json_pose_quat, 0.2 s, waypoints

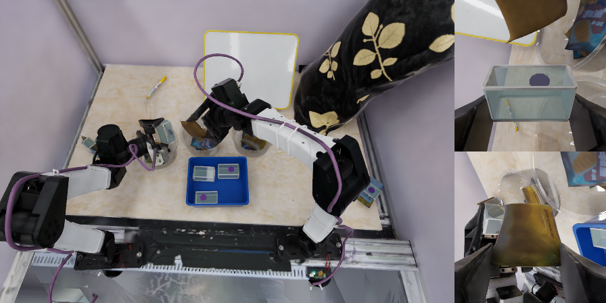R 345 23 191, 48 53 -70, -40 -58 -72, 68. L 366 140 140, 55 -81 -21, -53 -15 -84, 74. Camera -123 -47 864, 49 -2 -87, -5 -100 0
{"right": {"position": [0.345, 0.023, 0.191], "rotation": [0.358, -0.874, 0.290, -0.156], "gripper": 0.068}, "left": {"position": [0.366, 0.140, 0.140], "rotation": [0.018, -0.421, 0.652, -0.630], "gripper": 0.074}}

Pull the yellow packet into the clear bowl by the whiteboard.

{"right": {"position": [0.373, 0.013, 0.173], "rotation": [0.283, -0.915, 0.225, -0.180], "gripper": 0.065}, "left": {"position": [0.347, 0.114, 0.147], "rotation": [0.016, -0.385, 0.718, -0.580], "gripper": 0.034}}
